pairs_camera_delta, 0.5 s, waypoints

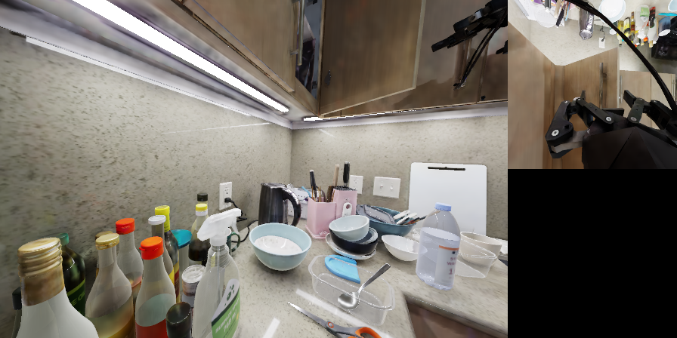R 544 -374 462, -87 29 41, -40 10 -91, 84. Camera 392, 2 -99 -10

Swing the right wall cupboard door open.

position x=+4 y=+7 z=-5 rotation rx=-1.3 ry=-0.4 rz=-0.9
